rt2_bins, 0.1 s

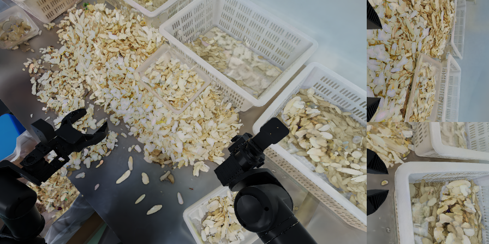R 569 -290 200, 61 -23 -76, -43 -90 -8, 24. L 471 227 186, 95 -14 -29, -14 -99 2, 94. Camera 312 -155 815, 36 15 -92, 38 -93 0

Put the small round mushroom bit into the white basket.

0 132 132 105 130 127 133 189 128 128 128 128 128 128 0
